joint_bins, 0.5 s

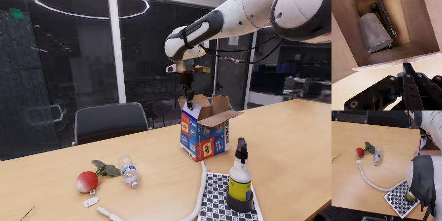R joints 4 36 0 -69 -8 103 -70, 724 20 289, -3 -16 -99, -97 24 -1, 0. Camera 56 434 501, 88 -38 -29, -40 -92 -2

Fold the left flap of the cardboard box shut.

119 130 121 109 145 153 166 0
